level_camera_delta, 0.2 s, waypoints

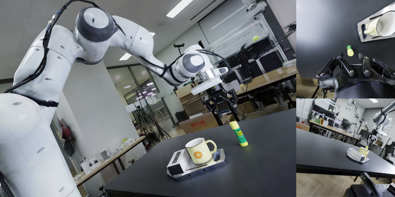R 311 182 712, 2 100 -2, -72 3 70, 60. Camera 339, 3 -6 100, 90 44 0

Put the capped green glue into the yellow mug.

R510520512503499501499
